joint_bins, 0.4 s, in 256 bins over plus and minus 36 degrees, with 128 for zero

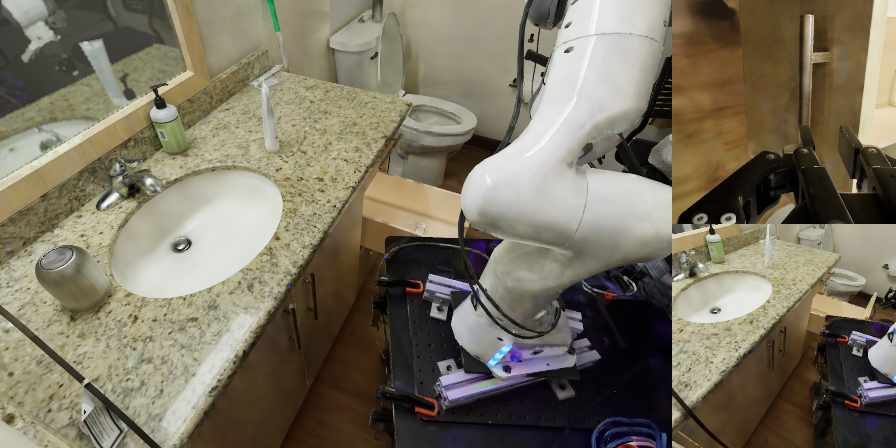R joints -103 41 -14 -121 69 137 -64, 481 -158 -147, 20 47 -86, 34 79 51, 26. Camera -356 276 608, 68 4 -73, 6 -100 0

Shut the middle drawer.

129 142 133 137 138 133 123 75
